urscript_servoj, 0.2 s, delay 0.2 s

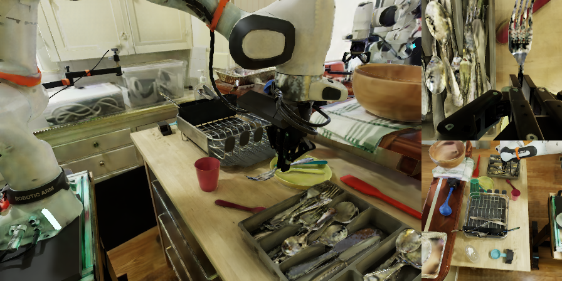R joints -19 22 -15 -103 9 123 -35, 540 -334 138, -2 4 -100, 5 100 4, 7. Camera 187 -644 428, 41 80 -44, 87 -48 -5
servoj([-0.3287, 0.3855, -0.2618, -1.7984, 0.1513, 2.1514, -0.6045])
rq_move(232)

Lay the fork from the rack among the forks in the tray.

servoj([-0.3953, 0.5260, -0.2537, -1.7300, 0.1730, 2.2503, -0.6979])
rq_move(255)
